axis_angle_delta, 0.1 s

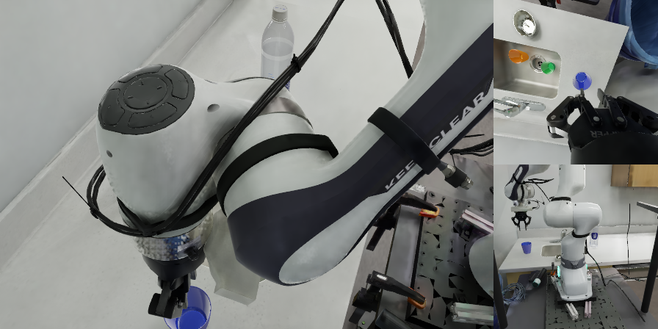R 482 306 201, 4 1 -100, -19 98 0, 39. Camera 319 475 733, 24 -58 -77, -92 -39 0

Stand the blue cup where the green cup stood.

position: -2.0 -1.1 0.2; rotation: -0.22 0.96 0.20 2.1; gripper: 3.8
